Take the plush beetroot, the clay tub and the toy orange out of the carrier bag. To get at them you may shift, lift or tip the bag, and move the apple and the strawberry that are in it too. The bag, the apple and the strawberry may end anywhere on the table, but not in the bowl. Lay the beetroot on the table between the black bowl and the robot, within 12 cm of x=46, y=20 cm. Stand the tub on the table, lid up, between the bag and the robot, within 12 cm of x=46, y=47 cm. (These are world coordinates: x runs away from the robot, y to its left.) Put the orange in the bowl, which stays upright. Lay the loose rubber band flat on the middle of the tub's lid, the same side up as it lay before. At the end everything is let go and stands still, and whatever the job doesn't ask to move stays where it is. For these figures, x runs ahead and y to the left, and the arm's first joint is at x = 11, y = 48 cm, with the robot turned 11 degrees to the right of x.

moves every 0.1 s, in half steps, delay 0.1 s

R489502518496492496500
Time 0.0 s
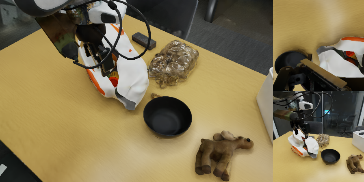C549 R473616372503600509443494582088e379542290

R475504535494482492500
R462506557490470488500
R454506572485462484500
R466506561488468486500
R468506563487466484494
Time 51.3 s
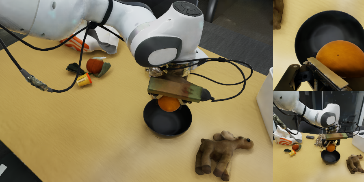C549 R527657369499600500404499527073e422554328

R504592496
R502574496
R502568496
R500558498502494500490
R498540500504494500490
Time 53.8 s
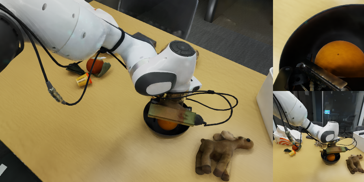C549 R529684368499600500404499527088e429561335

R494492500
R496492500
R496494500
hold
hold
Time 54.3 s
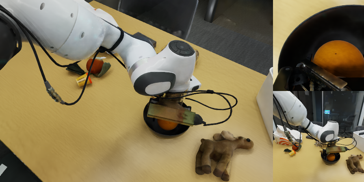C549 R528683368499600501404499527088e429561334

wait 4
R502478500
R502454500
R496412504
R488378508
R463370529496490500500
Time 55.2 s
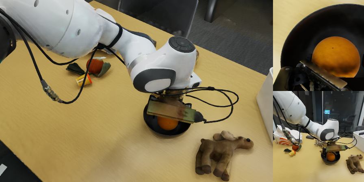C549 R528676370500600503403499526088e426558332

R440374548494480500500
R426414561492476500500
R420450563492478500500
R422480557490478500500
R443498532490486500500
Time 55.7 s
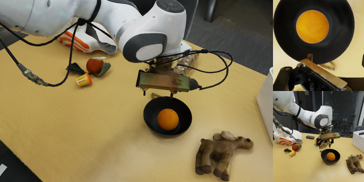C549 R516658383499600504401499510088e418551327

R445500530490486498500
R445496534492486498500
R437490544492482498500
R449488536494486498500
R449488538494486496500
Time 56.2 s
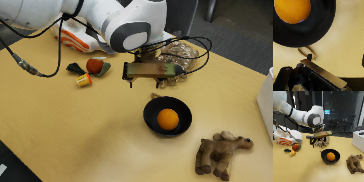C549 R505658393498600503400498498088e414550327

R447488538494484496500
R439488544494482496500
R453490534494486496500
R451490536494484496500
R449490538494482496500
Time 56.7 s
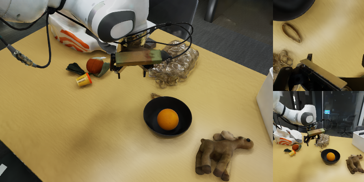C549 R495657402498600503401499487088e411549327

R444490546494480496500
R455492536494484498500
R453492538494482498500
R451492538492480496500
R446488546492478496500
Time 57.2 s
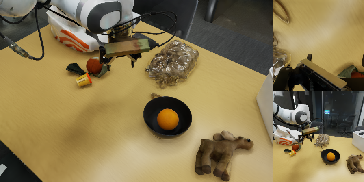C549 R485656412498600503403499476088e408548328

R457490535492482496500
R457488539492482498500
R457486541492480496500
R454486552494476496500
R465488541494482496500
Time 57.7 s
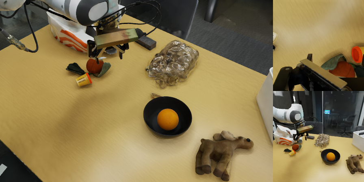C549 R472654423498600503407499463088e406548330

R463490543492480496500
R464492547492480496500
R462492551492478496500
R464496553492480496500
R472500549492482496500
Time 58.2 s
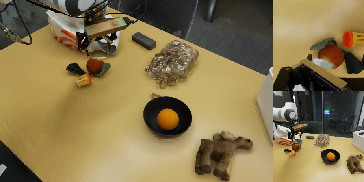C549 R461651432497600504412500452088e404548332

R483502541492484494500
R491504534490488494500
R501504524490492494500
R505504520492492496500
R507504518492494496500
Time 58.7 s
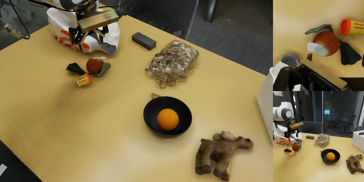C549 R455651438498600503416500446088e403549334

R505506518492494496500
R503506518492494496500
R501506520492494496500
R501504520492494496500
R507504516492494496500
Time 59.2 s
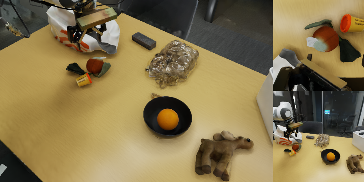C549 R454650440497600503418500443088e403550335

R510506512492496494500
R514506508492498494500
R516508503492498494500
R516506503492500496500
R516506503492500496500
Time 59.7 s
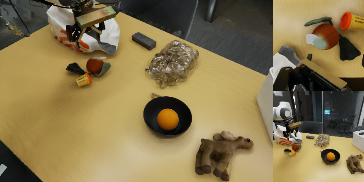C549 R453650441498600503419500442088e403550336

R514506506494500496500
R512506506
R508504502
hold
hold
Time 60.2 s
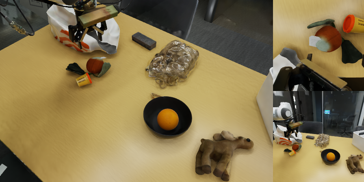C549 R455652442499600500419499441088e404552339

R498496498
R496496498
R496498498
R496498496
R498498496
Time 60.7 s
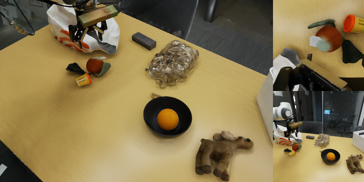C549 R455651442500600500419499442088e404552339

R498498496
R498498496
R498498496
R498498496
R498498496
R498498496
R498500496
R498500496
R498502496
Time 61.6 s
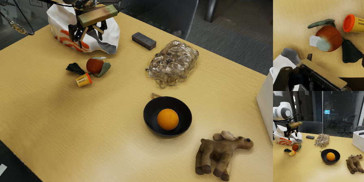C549 R455651442500600500419499442088e404552339

hold
hold
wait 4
R504520502
R506540502500496500500
R508562502
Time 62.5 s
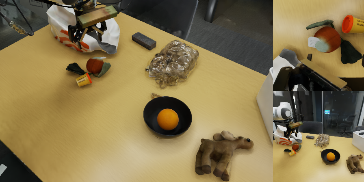C549 R454652441499600499419499442088e404552339

R512580506502492500500
R514584508502492500500
R516580509502492500500
R514572512502494500500
R512566514502494500500
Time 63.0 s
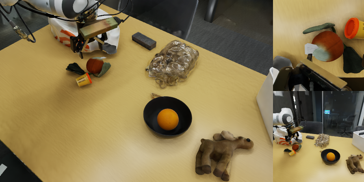C549 R455665439500600498419499441088e404553341

R512562514502494500500
R510560514504494502500
R510546514504494502500
R508544514504496502500
R508540514
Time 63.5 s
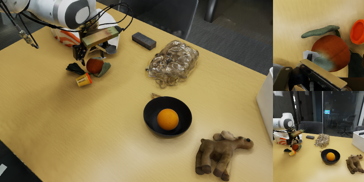C549 R455673439501600498420500440088e405556345

R506540514504496502500
R506534514504496504500
R506534514502496504500
R506532514504496504500
R507532516504496504500
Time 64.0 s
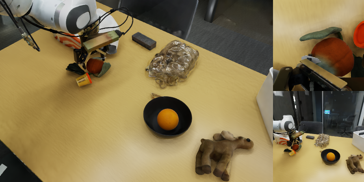C549 R455677439501600498420500440088e406557346

R505532516504496504500
R504532514504496504500
R504528514504496504500
R504522514504496504500
R504516514504496504500
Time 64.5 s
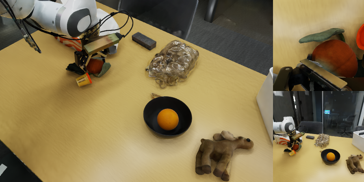C549 R456680439501600498420500440088e406558347

R502514514504496504500
R502514514504496504500
R502512514504498504500
R502510512
R502506510
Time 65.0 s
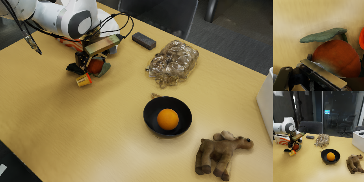C549 R456682440500600499421500439088e407559348

R500500508
R500498508
R500496504
hold
hold
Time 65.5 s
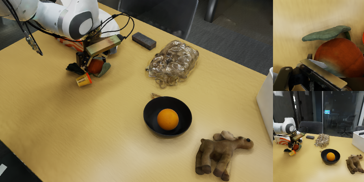C549 R456682441500600500421500439088e408559349

hold
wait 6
R500500498498500500460
R500500498498500500460
R500498500500500500460
R500498500500500500460
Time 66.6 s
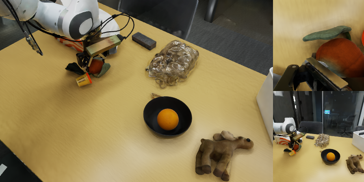C549 R456682441500600500421500439071e408559349

R500500500500500500460
R500500498500500500460
R500500500500500500460
R500500500500500500460
hold
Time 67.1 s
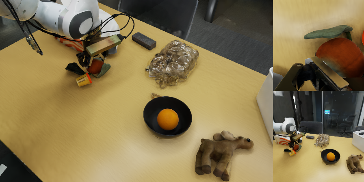C549 R456682441499600500421499439065e407559348

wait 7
R500478500
R500454500
R500410500
R500372498
R505348476
R510340454500504498490
R519378425500510498490
